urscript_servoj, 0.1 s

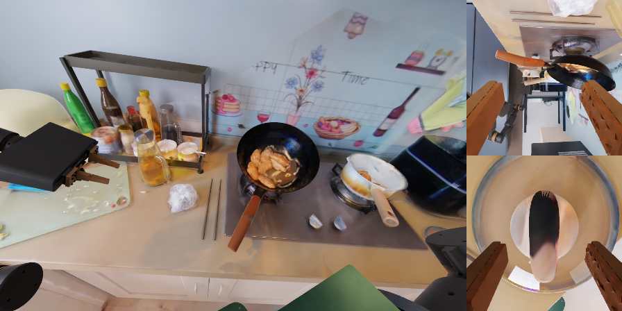R joints 128 59 -12 95 -10 45 -18, 27 -870 105, 10 -13 -99, -97 -23 -7, 44. L joints -158 -106 92 -90 -70 121 -136, 531 122 198, -28 -84 -47, 95 -32 0, 42. Base. Head -24 42. Camera 183 -20 513, 67 -37 -65, -39 -91 12
servoj([2.2417, 1.0248, -0.2109, 1.6513, -0.1816, 0.7853, -0.3085]) # right
rq_move(100) # right
servoj([-2.7540, -1.8429, 1.6116, -1.5754, -1.2157, 2.1081, -2.3696]) # left
rq_move(106) # left
set_base([0.000, 0.000, 0.0000])
set_head([-0.4189, 0.7346])

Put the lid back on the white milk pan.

servoj([2.2418, 1.0122, -0.2123, 1.6550, -0.1814, 0.7608, -0.3085]) # right
rq_move(98) # right
rq_move(105) # left
